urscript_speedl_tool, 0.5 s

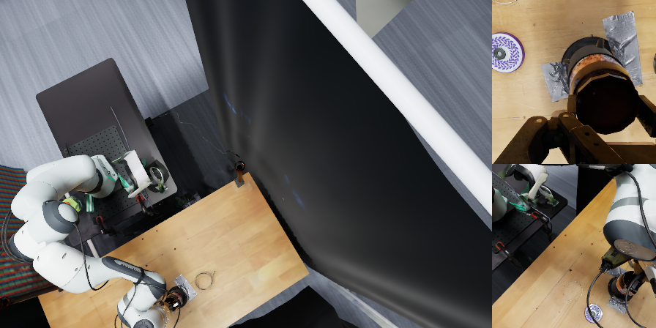R -333 1401 -322, 0 100 -1, 90 0 45, 62. Camera 1539, 0 98 22, 100 0 0

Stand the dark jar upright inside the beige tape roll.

speedl(in_tool([-0.002, 0.003, -0.017, -0.01, -0.01, -0.01]), a=5)
rq_move(193)
